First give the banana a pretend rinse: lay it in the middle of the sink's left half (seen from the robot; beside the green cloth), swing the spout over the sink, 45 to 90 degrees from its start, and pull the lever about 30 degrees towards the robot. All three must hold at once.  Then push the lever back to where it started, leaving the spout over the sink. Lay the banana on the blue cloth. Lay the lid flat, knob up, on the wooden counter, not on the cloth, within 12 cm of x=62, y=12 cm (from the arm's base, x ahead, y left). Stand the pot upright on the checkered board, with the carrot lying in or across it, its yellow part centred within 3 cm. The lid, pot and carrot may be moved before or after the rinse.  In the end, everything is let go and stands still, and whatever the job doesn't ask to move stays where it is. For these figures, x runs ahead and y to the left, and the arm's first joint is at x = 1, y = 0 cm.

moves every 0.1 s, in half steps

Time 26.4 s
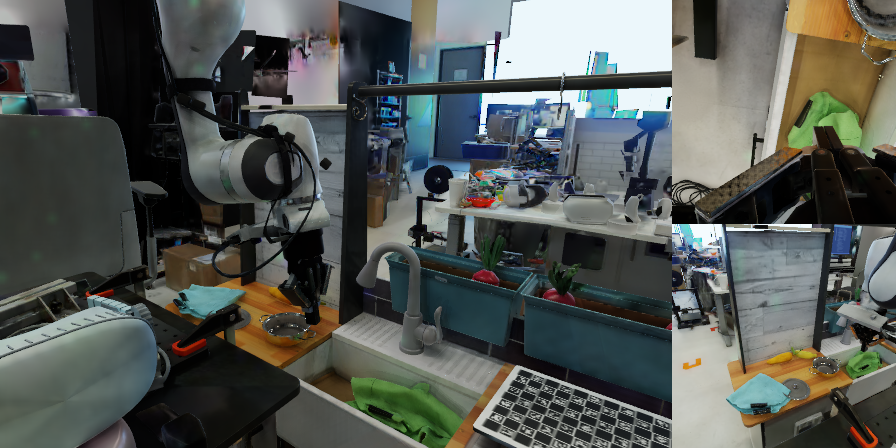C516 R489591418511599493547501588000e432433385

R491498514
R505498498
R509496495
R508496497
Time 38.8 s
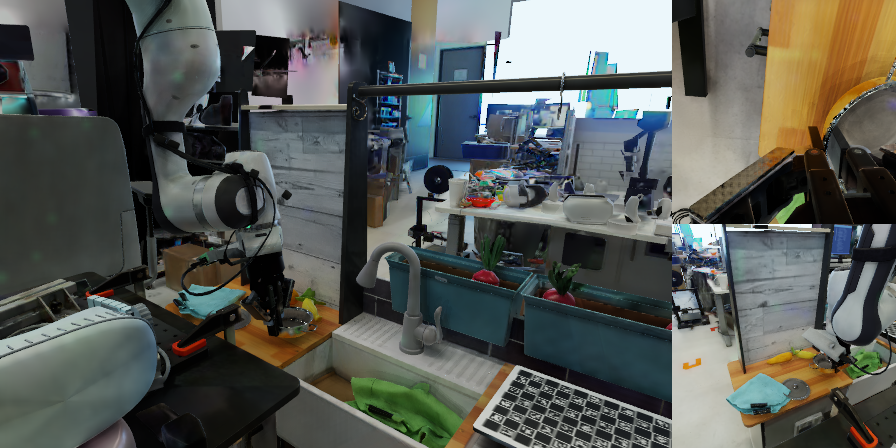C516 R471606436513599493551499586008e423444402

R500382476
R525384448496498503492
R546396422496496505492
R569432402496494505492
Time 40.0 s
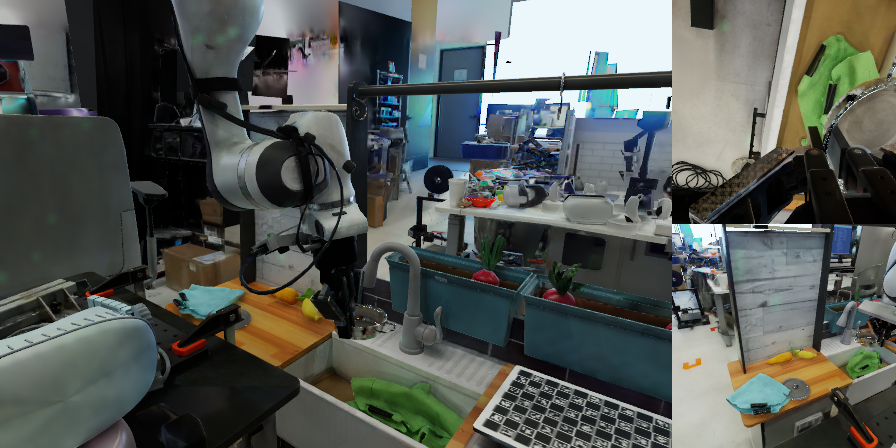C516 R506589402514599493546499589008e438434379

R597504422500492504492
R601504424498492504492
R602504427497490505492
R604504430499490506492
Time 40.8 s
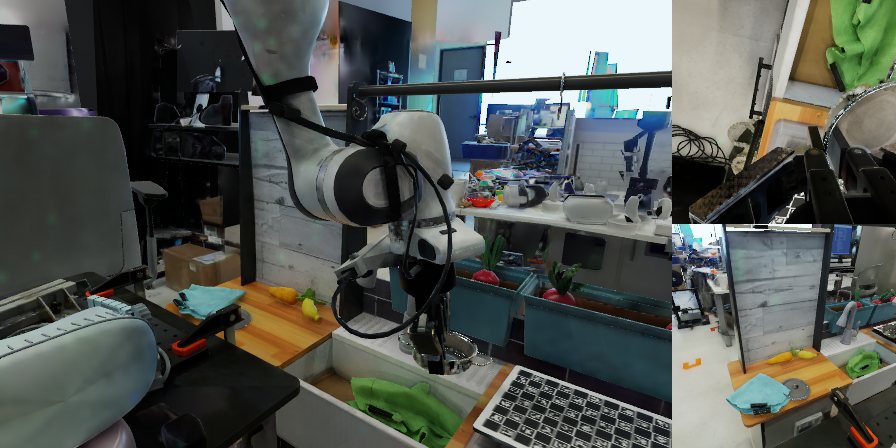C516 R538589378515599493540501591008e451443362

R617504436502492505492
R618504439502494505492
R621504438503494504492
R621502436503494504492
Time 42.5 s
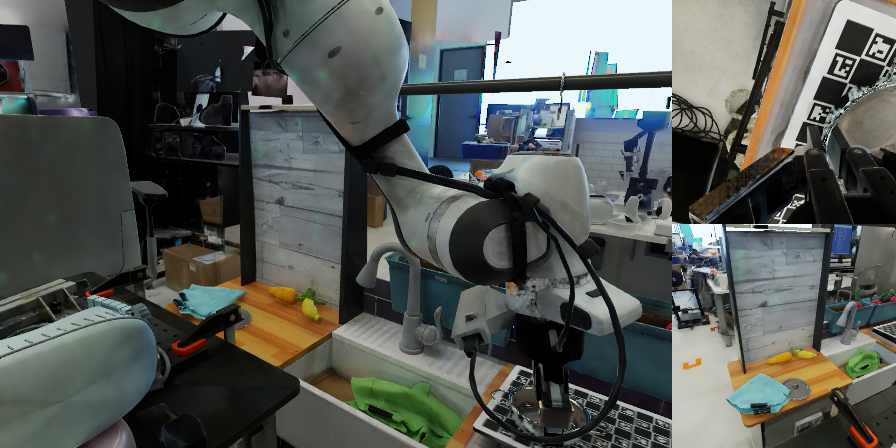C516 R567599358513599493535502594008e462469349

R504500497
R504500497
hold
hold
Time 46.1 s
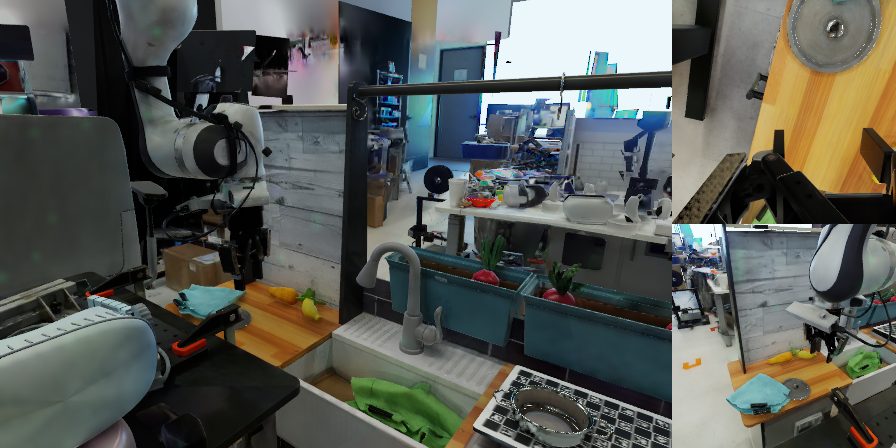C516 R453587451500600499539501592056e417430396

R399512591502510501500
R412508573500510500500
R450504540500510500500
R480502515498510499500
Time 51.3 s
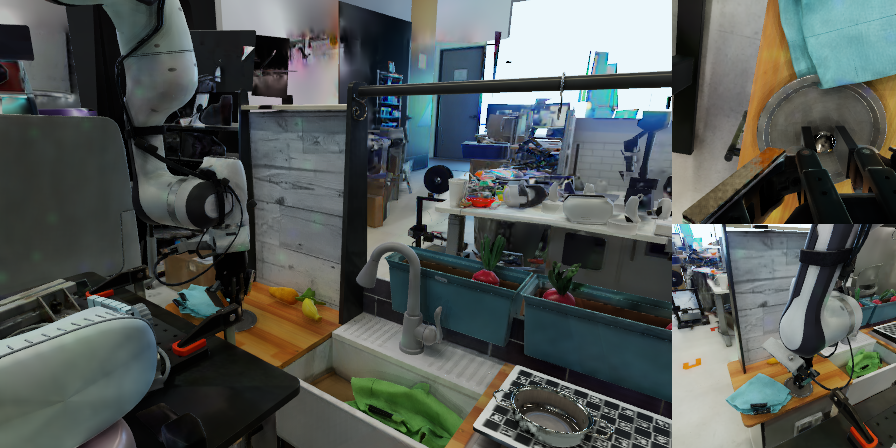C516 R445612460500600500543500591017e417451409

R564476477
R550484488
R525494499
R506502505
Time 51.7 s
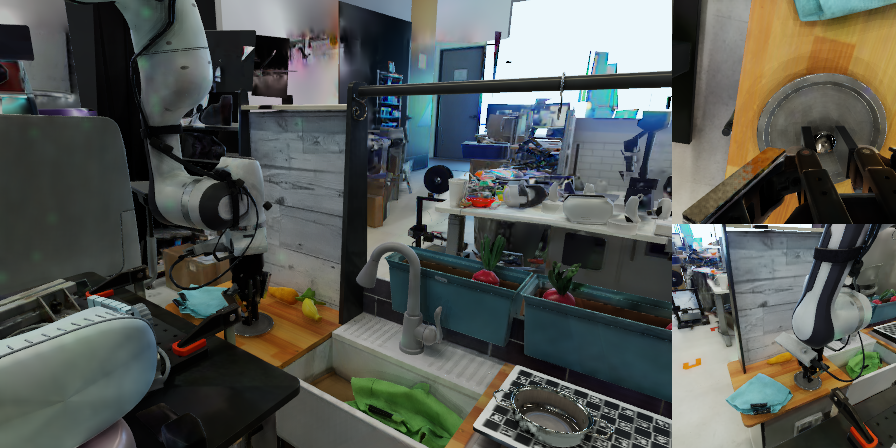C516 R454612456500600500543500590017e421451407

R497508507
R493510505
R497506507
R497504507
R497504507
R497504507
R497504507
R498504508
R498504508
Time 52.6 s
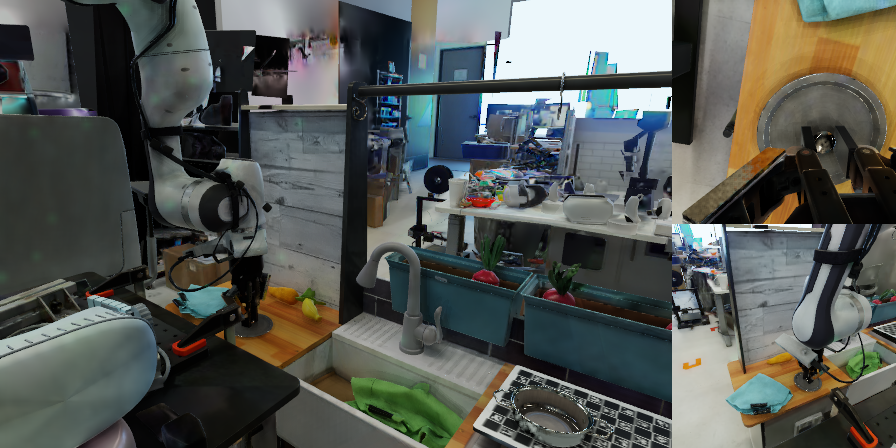C516 R453612456500600500543500590017e422451407

R498504508
R499504506
hold
hold
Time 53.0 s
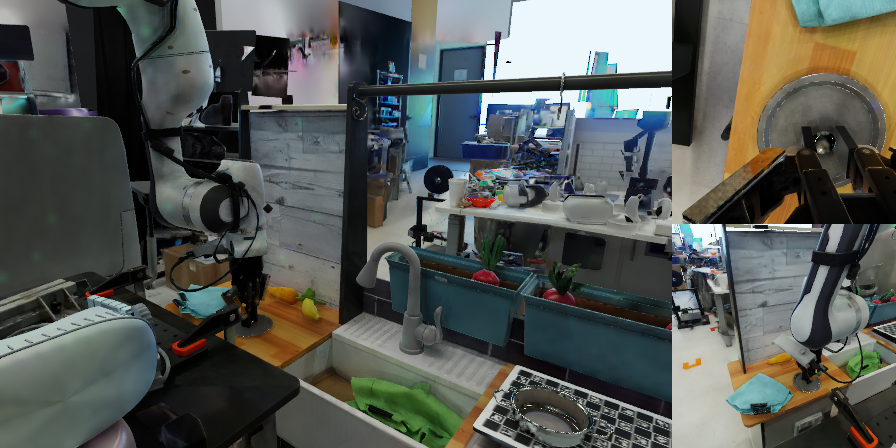C516 R453613457499600500542501591017e422452407

hold
hold
hold
R498472490498502499517
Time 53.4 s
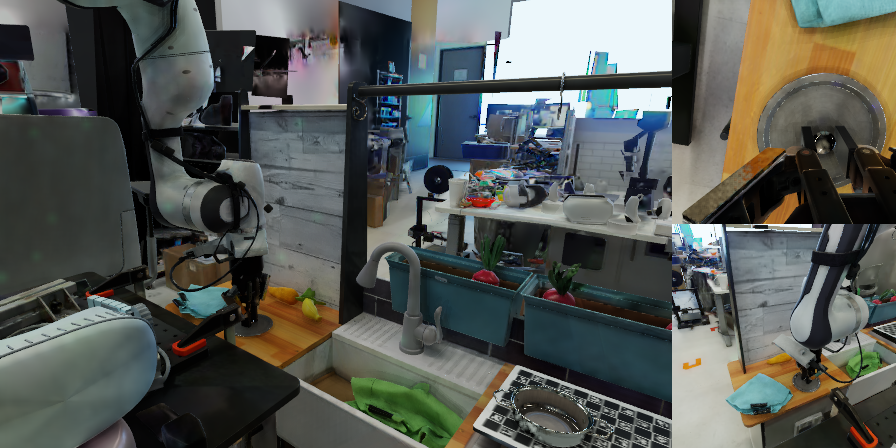C516 R453613457499600500542501591017e422452407

R494444484498502499517
R503414488500484496517
R513384491501468494509
R525392494501448489500
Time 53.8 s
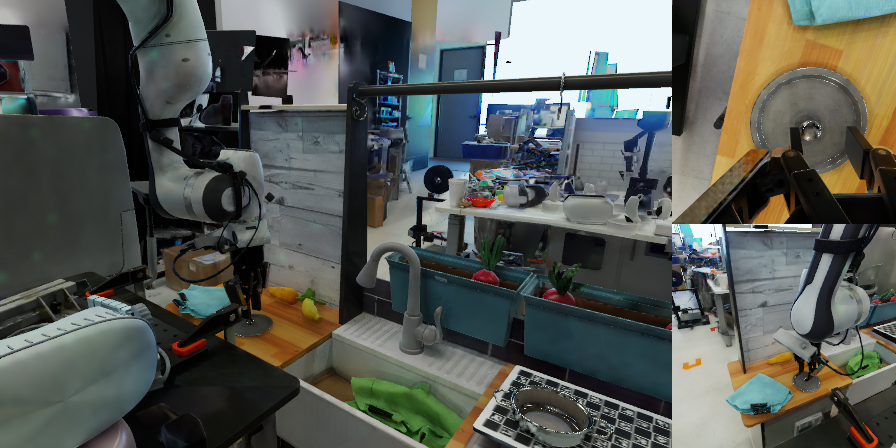C516 R454606459502600501533499594034e421448405

R532412493499436488500
R533438491500428487500
R531458491500426487500
R530468492500424487500
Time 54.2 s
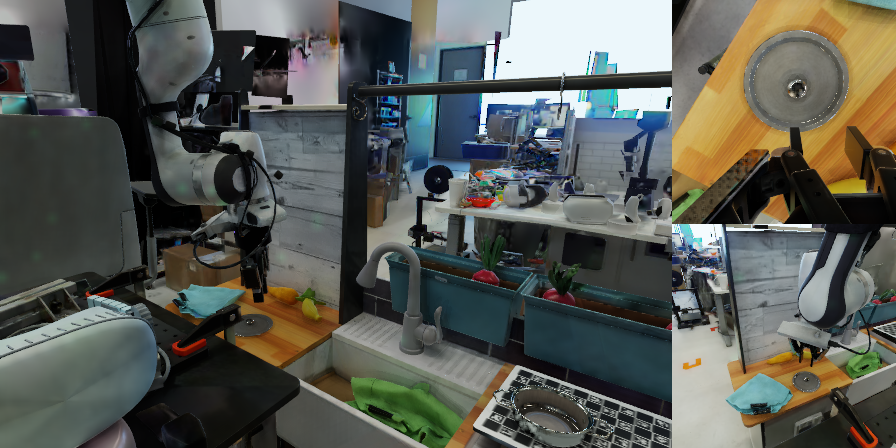C516 R459599460507600502498499600034e421443403

R534468499502422486500
R536466504505422485500
R538466509505422485500
R538466509505422485500
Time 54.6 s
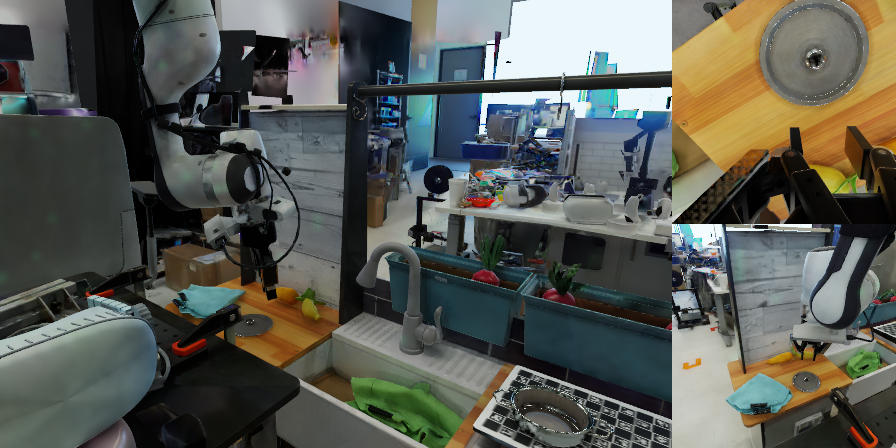C516 R464598461512599506460500592034e424443401

R537466511505422485500
R538466514505422485500
R535466515507422486500
R533468518506422487500
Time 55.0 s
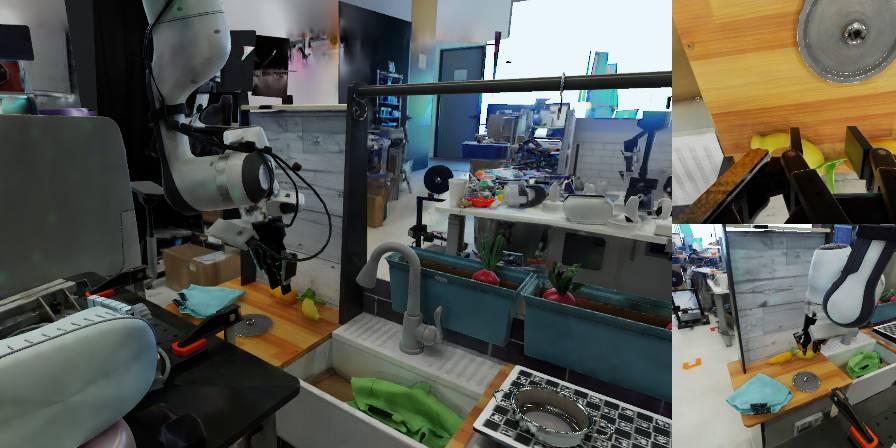C516 R470595462516598511428504569034e428443398

R531468519506422487500
R533470520506420487500
R533472520509420486500
R533474520508422488500
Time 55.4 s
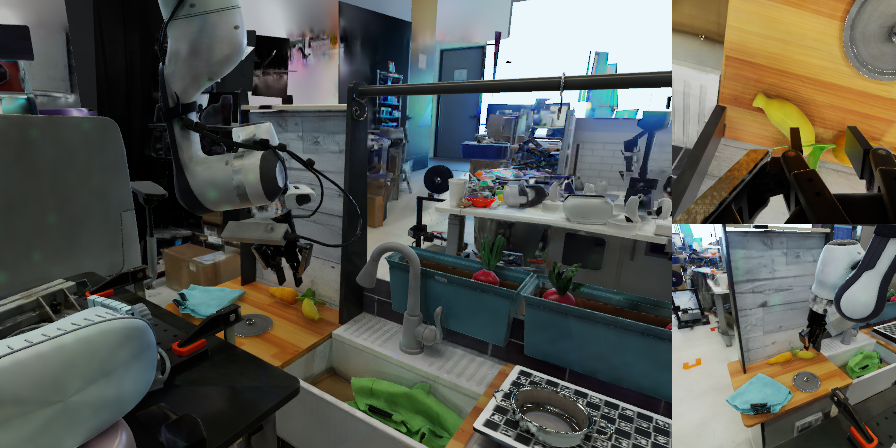C516 R476592463516597518407509536034e434443392

R531476519508424488500
R524476516507434490500
R519476511507444490500
R508480511505462494500
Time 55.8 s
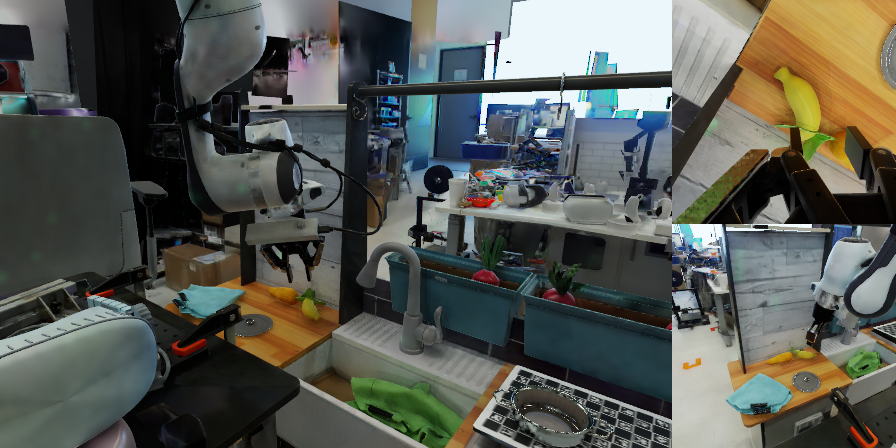C516 R481590464514596525401513506034e441444385

R499484511506476496500
R492488512504486500500
R489490513504492500500
R490490511503494499500
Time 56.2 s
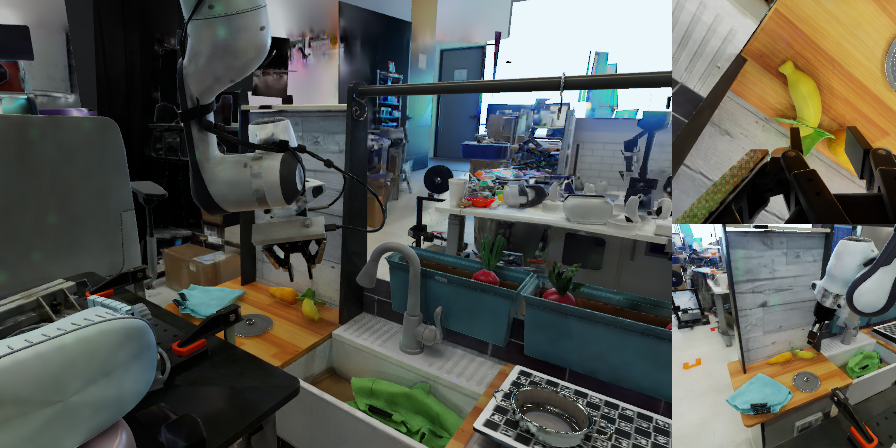C516 R481590464513596526401514500034e443445383

R492490507
R495490506
R496492505
R496492503
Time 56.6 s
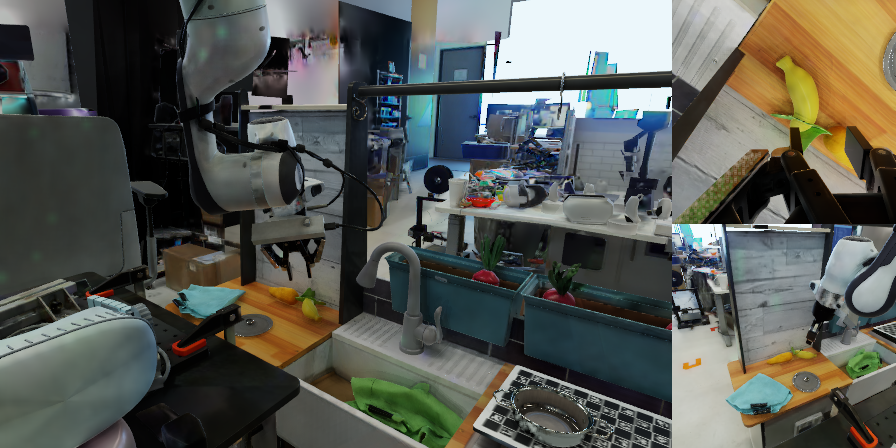C516 R481589465513595527401514498034e443445383

R497494501
R498494499
R499496497
R497496496
R498496495
R498498495
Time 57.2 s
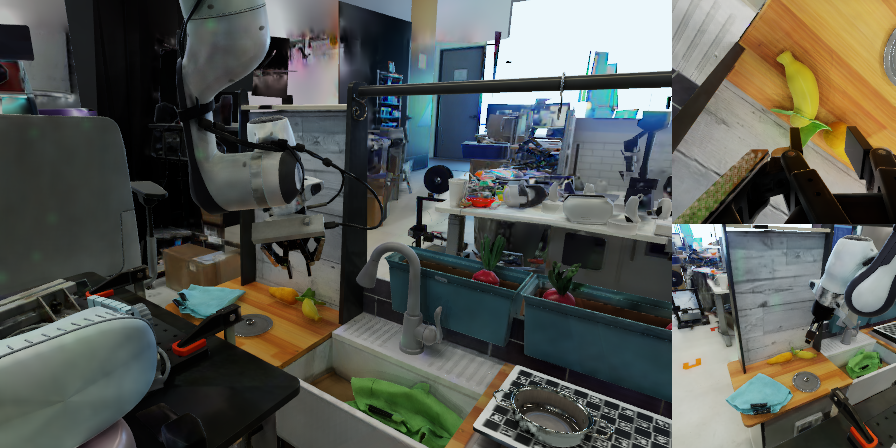C516 R480589466513595528401514498034e443444383

R499498493
R499500493
R498500495
hold
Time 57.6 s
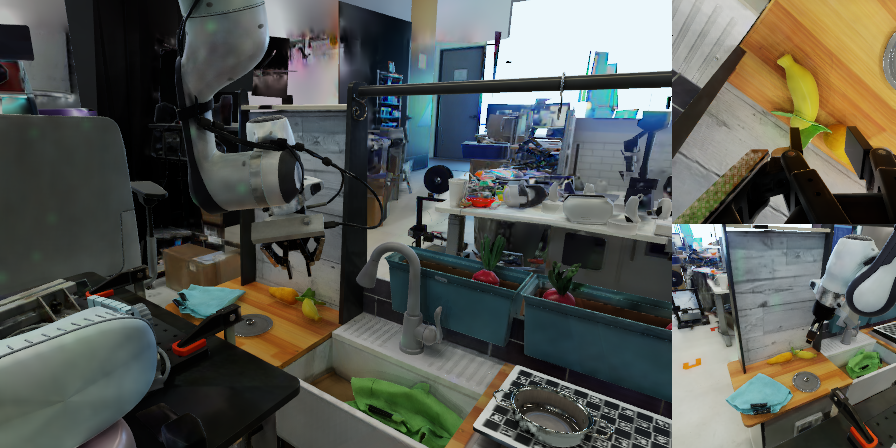C516 R480588465513595527401515498034e442444383

hold
hold
hold
hold
R507520512500500500523
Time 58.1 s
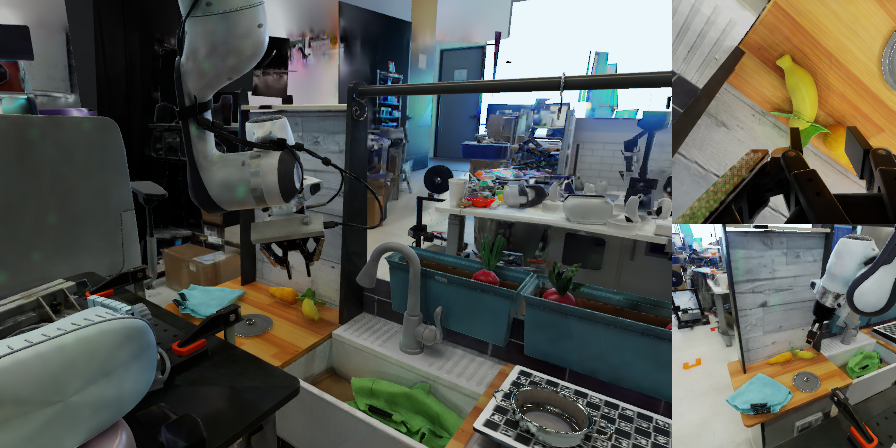C516 R480588465513595527401514497035e442444383

R516538523498500499523
R521574535498500499521
R528608544498500499511
R526622543
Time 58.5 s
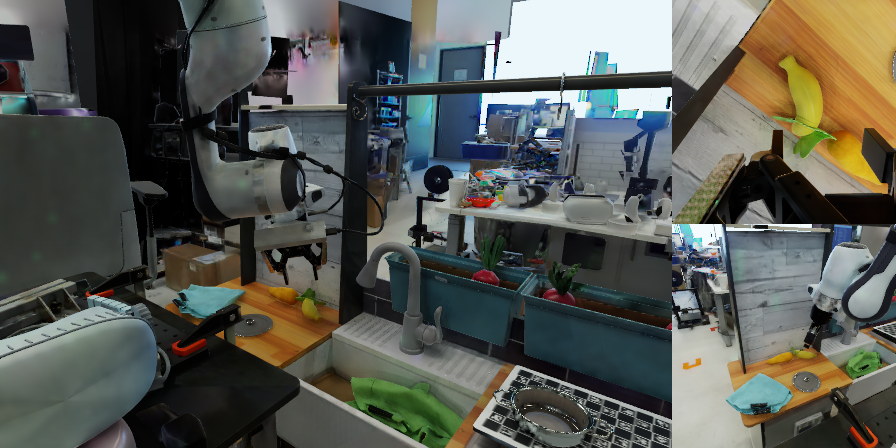C516 R481594467514595526401515497058e443449386

R523624540
R519606534
R519584529
R517560524
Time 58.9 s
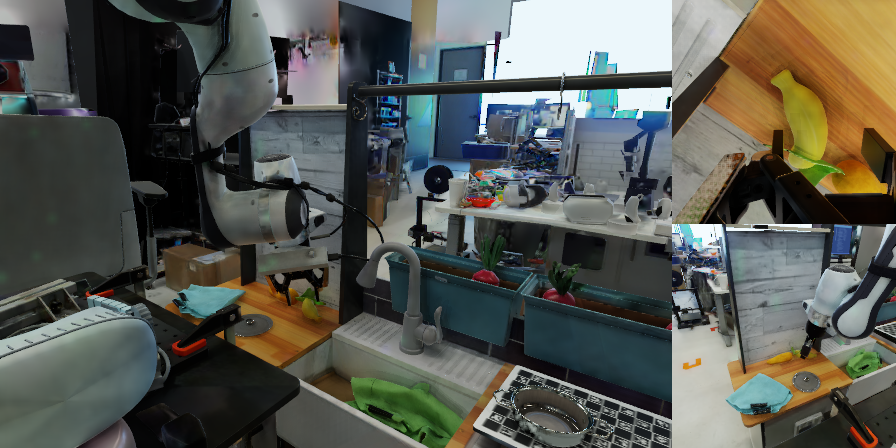C516 R482607469513596525401515497057e444460390

R515544520
R512532517
R511524514
R509520513
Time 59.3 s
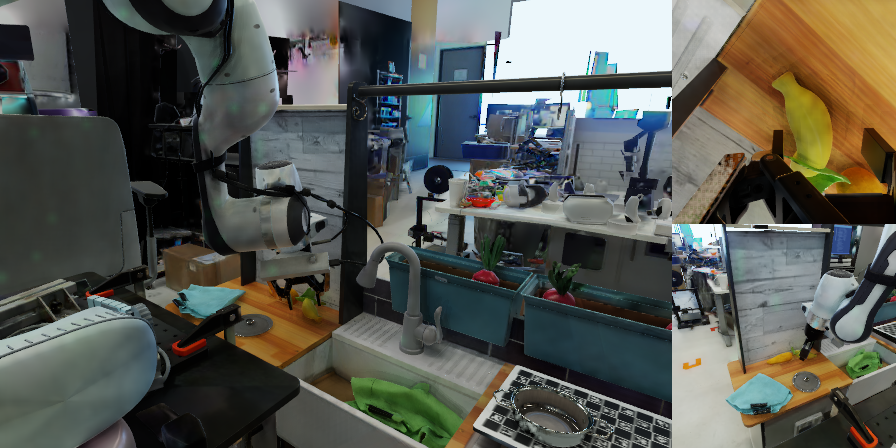C516 R483610470514596525401515497057e444464391

R507520512
R507520512
R508520511
R506518510
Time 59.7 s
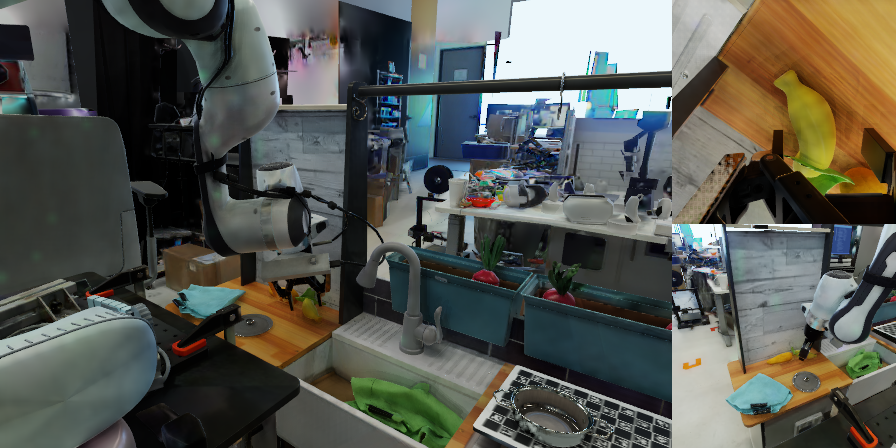C516 R483611471514596526401515497057e444465391

R504514506
R502508505
R501502503
hold
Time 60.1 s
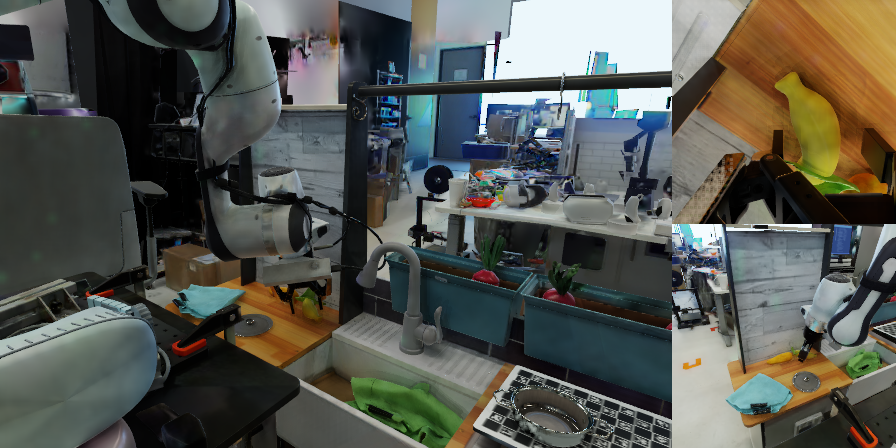C516 R484613472514595526401515497057e445467392

R500496500
R498496499
R496496498
R496496498
R496496498
R496496498
R496496498
R497496496
R497496496
R499498497
R499498497
R499498497
R500498496
R500498496
R498498495500500500460
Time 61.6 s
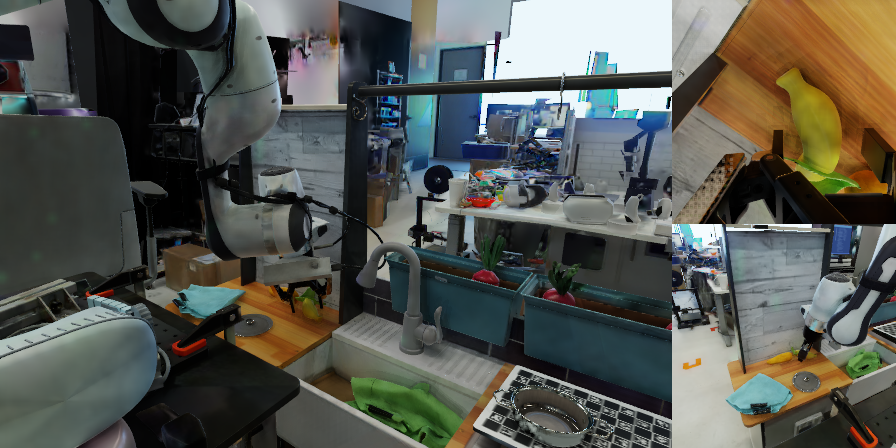C516 R484612472514595527401515497056e445467392

R498498495500500500460
R500498496500500500460
R501498498500500500460
R501500498500500500465
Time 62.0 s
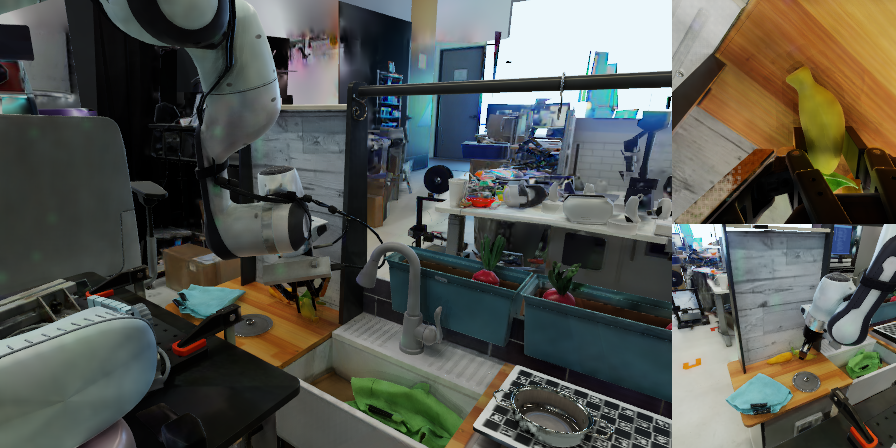C516 R484612472514595527401515497028e445466392

R501500498500500500471
R501502498500500500473
R503500499500500500473
R502500501500500500473
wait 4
R498492481
R498484462
R497468437502506501490
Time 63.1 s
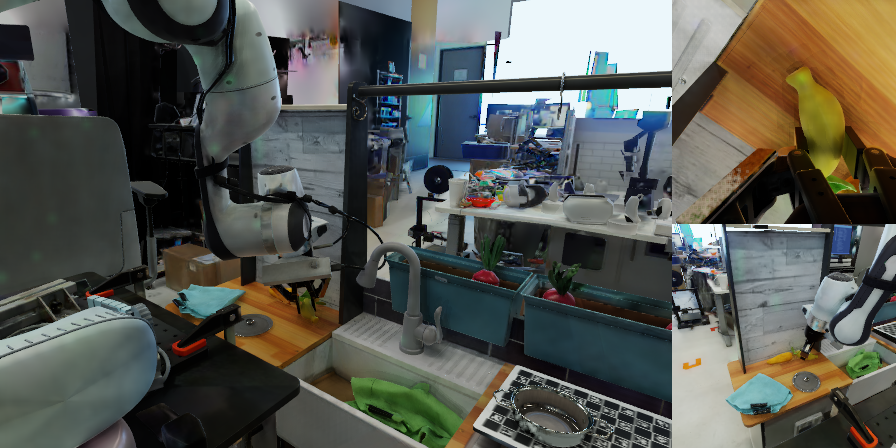C516 R484612469514595527401515497027e445465391

R496454416501510503490
R485428406500522504490
R473404403500534509490
R473404409501550512490
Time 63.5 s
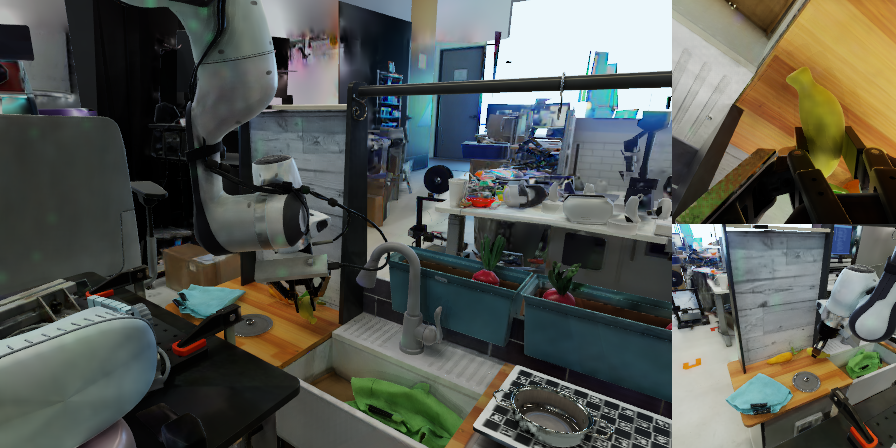C516 R484604457514595526401513507027e444455388

R478410416499560515490
R491436427500568518490
R501458434500574518490
R511478441499578520490
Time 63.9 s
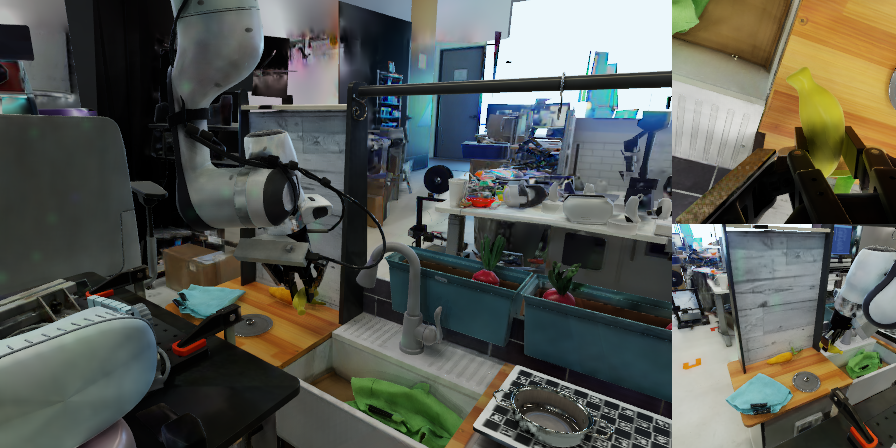C516 R483594447514596523408505538027e441443384

R515490445499578520490
R519496451499578520490
R521496457499578520490
R522496459501580521490
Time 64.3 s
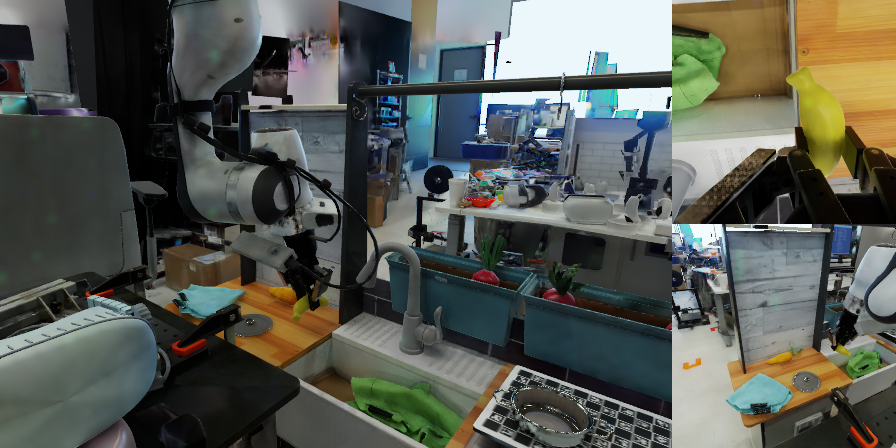C516 R487594439513597518429497570027e441440381

R522494464501580521490
R524494465501580521490
R524494465501580521490
R524496467501580521490
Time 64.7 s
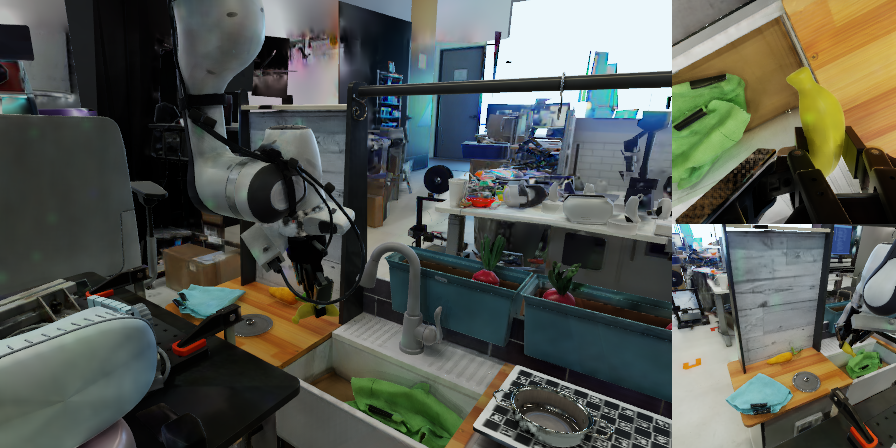C516 R491594433511598515461491592027e442439379

R526498468500580522490
R526502473501578521490
R527506480501576521490
R530528488502568519490
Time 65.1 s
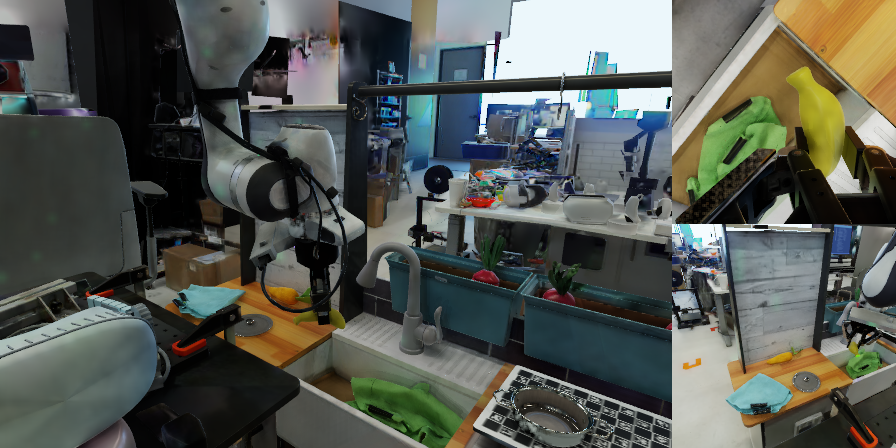C516 R494594427507599512499488599027e443439376

R531548495501562516490
R530584508501542512490
R526614519501526507490
R523644526500514504490
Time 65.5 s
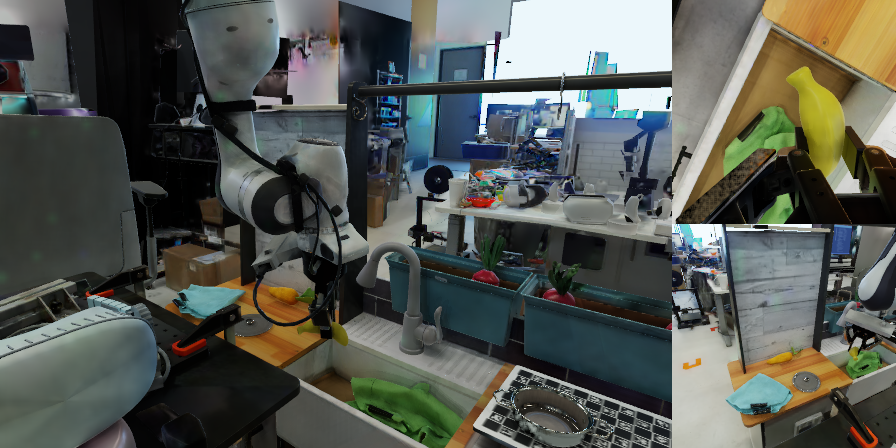C516 R496602425503599512517488598027e446445377

R525662532501510503490
R525656532502508501490
R524646534501508498490
R519618529502506496490
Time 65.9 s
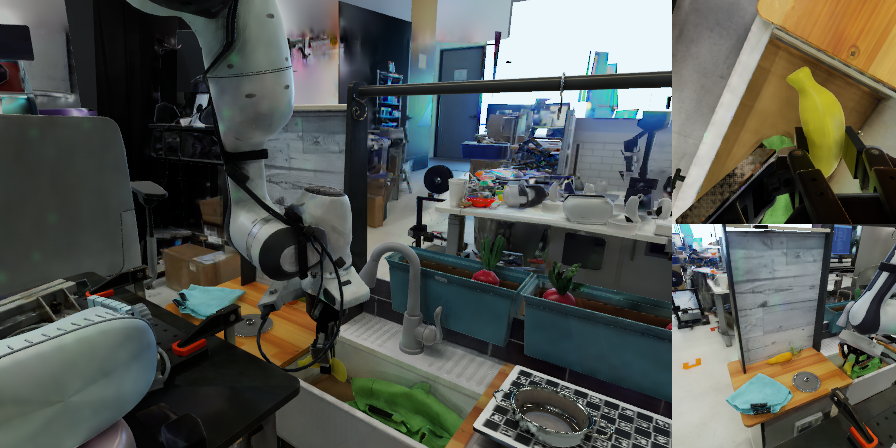C516 R496621427500599512520489597027e451461380

R517592526500506496490
R515564520500506496490
R515544516500504496490
R515530514500504496490
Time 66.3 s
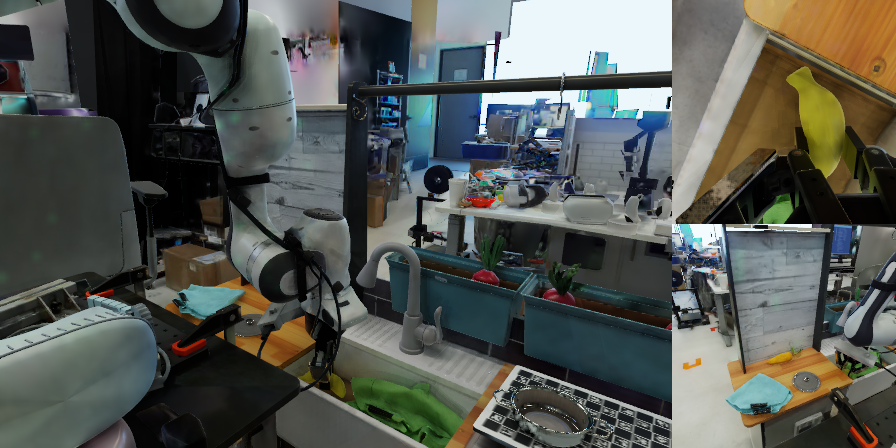C516 R495629428501599512520488597027e452470382

R517522510500504496490
R515518510500504496490
R515518510500504496490
R514518509500504496490
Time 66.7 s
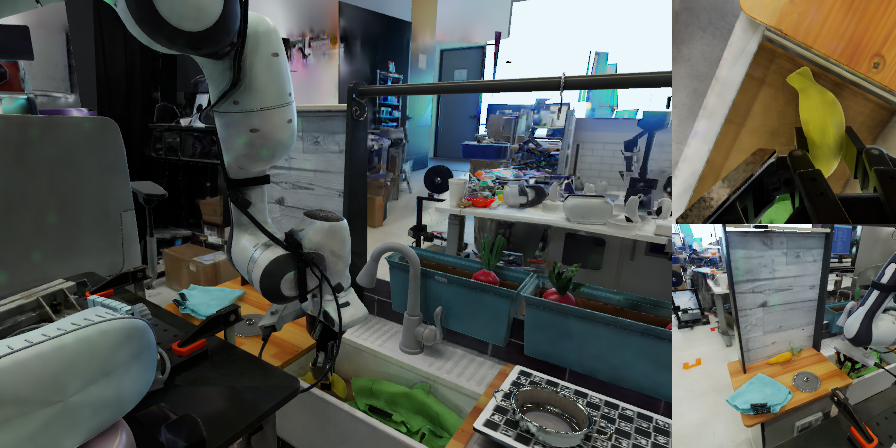C516 R496629428501599512520488597027e452471382

R512518508500504496490
R510518507
R505514507
R505508504
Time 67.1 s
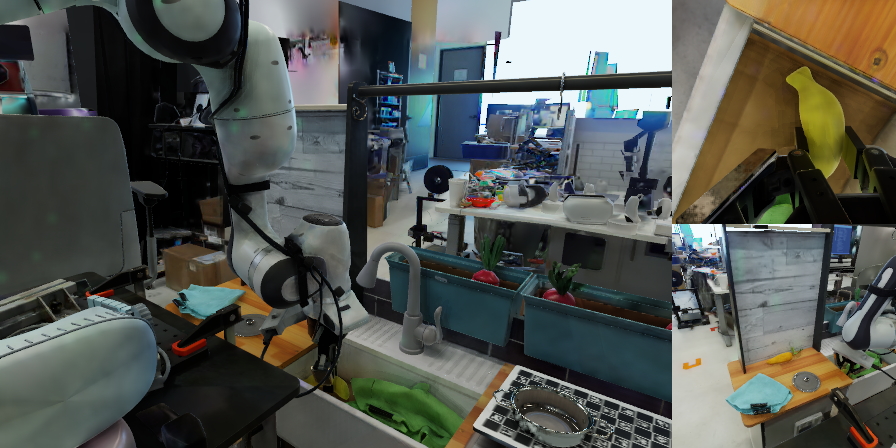C516 R497631429503599512521487597027e452473383

R504502502
hold
hold
R499498497
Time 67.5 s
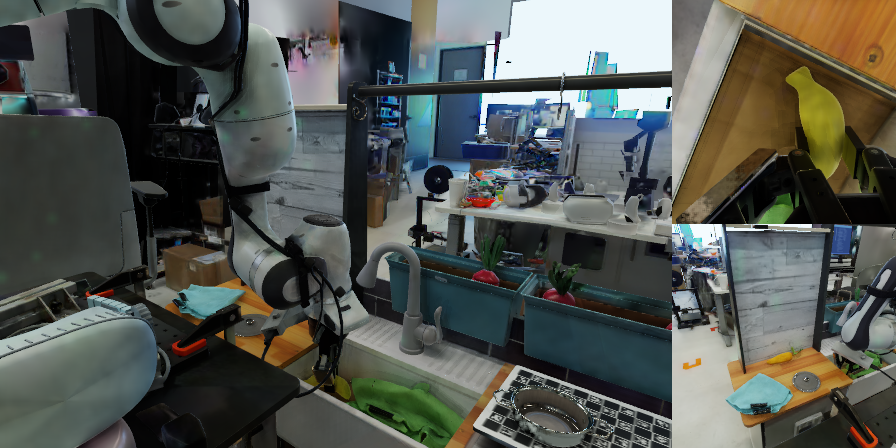C516 R498632430504599512521487597026e451473383

R497498496
R497498496
R497498496
R497498496
R496498498
R496498498
R496498498
R496498498
R496498498
R496498498
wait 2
R487472489499500502518
R479446483499500502518
R477396478499500502518
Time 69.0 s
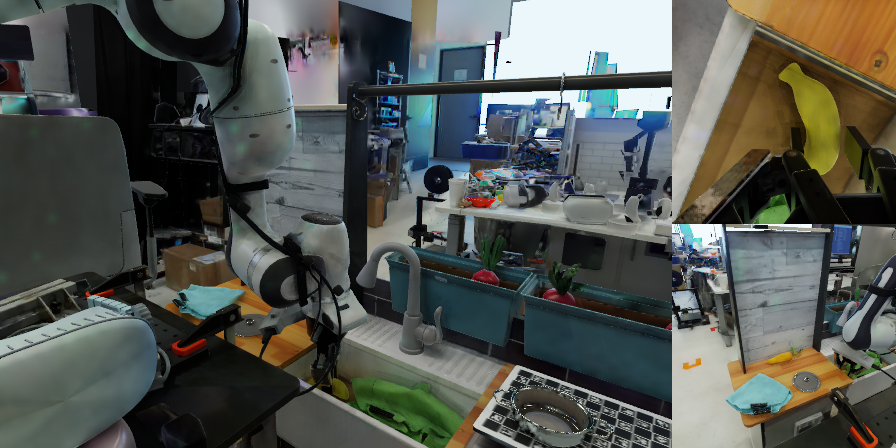C516 R497630428503599512522488597037e451470383

R481352475500500500511
R487314476501498498500
R488294474502498496500
R493286472503494493500
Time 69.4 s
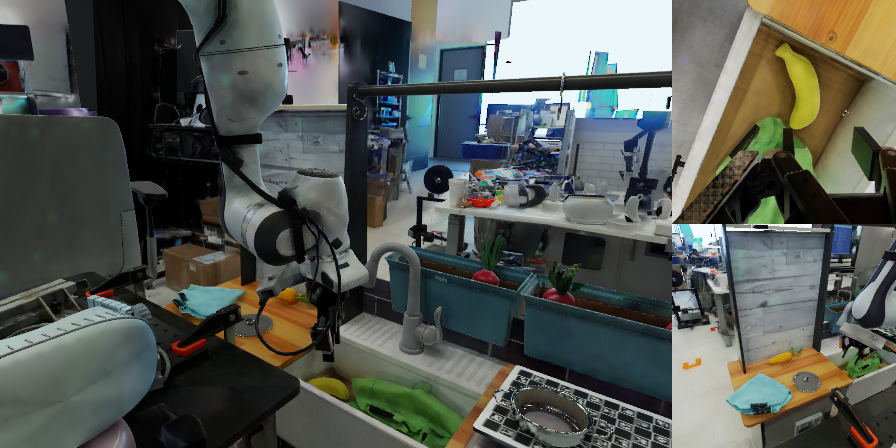C516 R498608426506599513521486597044e448451379

R496288471504488491500
R501294470505484489500
R508298469507480486500
R525306476507478486500
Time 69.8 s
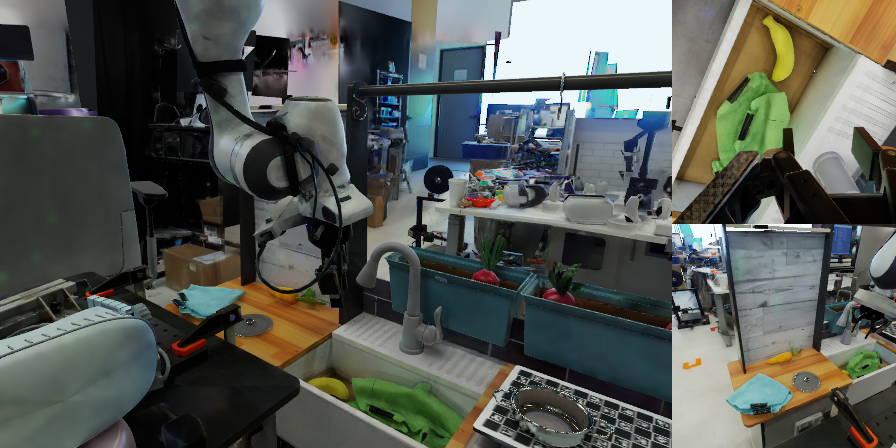C516 R502579424514597518516480597044e439430370

R538314485506478483500
R556350513504480487500
R569386537503482488500
R571430565501486494500
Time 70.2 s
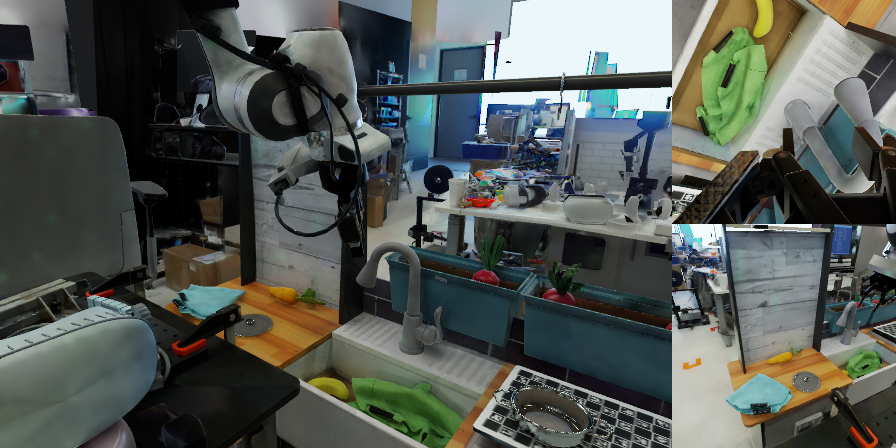C516 R511557425520595522508476597044e432419363

R577462584500488496500
R576496587498490499500
R572524586498492499500
R561552567
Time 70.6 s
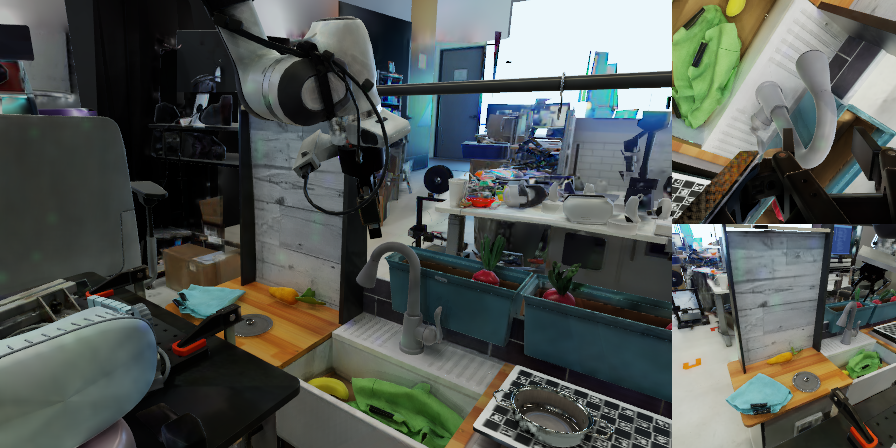C516 R519554435520595523504475597044e434422366

R550570553
R541578540
R537578533
R525560521498490495500
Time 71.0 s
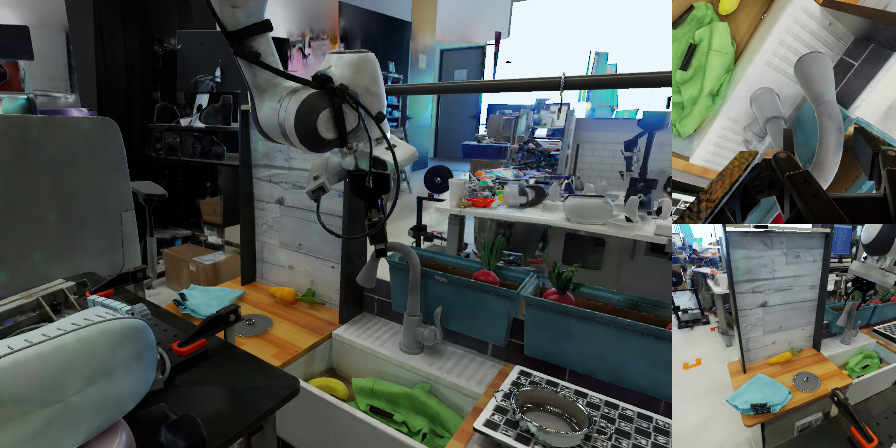C516 R521565438518596522504477597044e440430370

R514544507497482492500
R509520495496474489500
R509502486494468488500
R510494480494464488500
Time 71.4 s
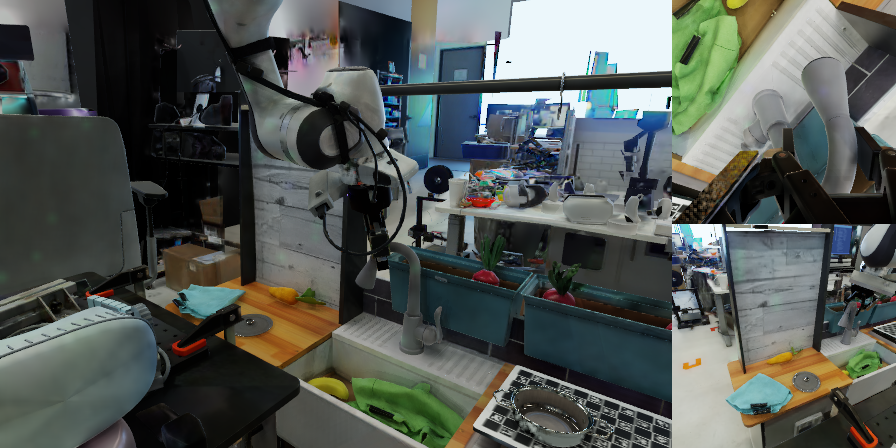C516 R521570437519596522493479598044e443434370

R508492475494462488500
R508492473496462489500
R508492473496462489500
R511492477496462489500
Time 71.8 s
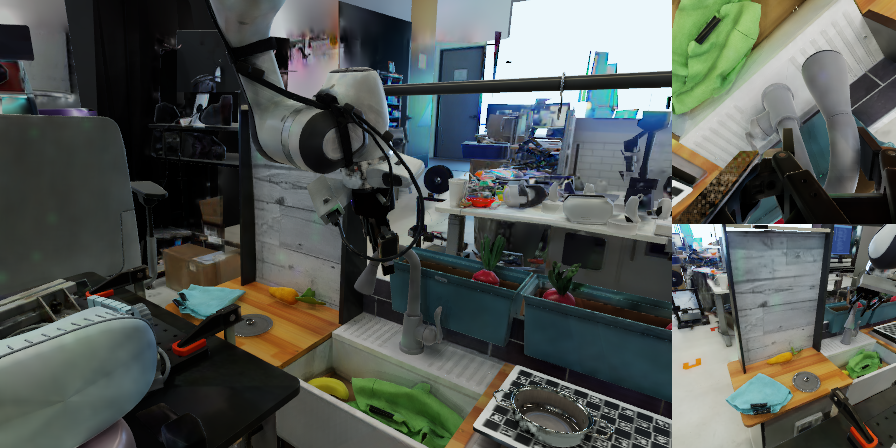C516 R522571432519596522477483596044e444433366

R513492477494462488500
R518492482494462488500
R522492486494462488500
R524492487494460488500
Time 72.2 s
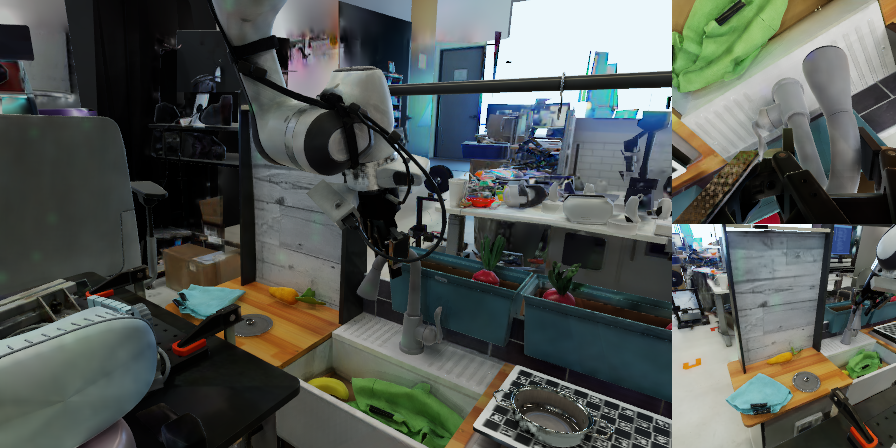C516 R524570428520596522461487591044e445433363

R526494488496460489500
R526496488495462491500
R528498489495462491500
R527496486494462490500
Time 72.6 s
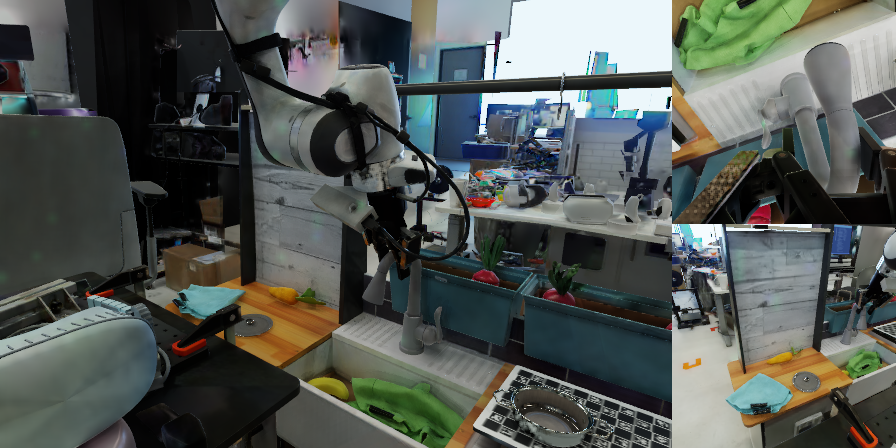C516 R526570425520595523445492583044e447434359

R527494486494462490500
R523496493496472494500
R518496500497482496500
R514498507498488499500
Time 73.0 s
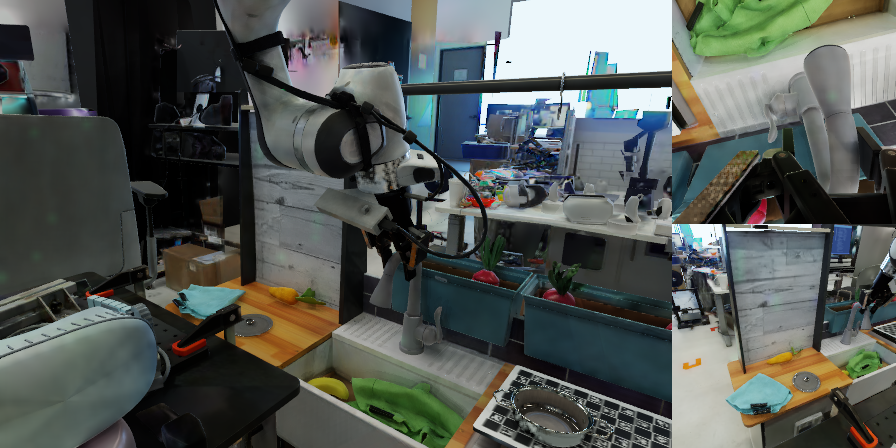C516 R528570422520595523437495577044e448434356

R513498511498490499500
R513498511498492499500
R514498509498492499500
R514498509
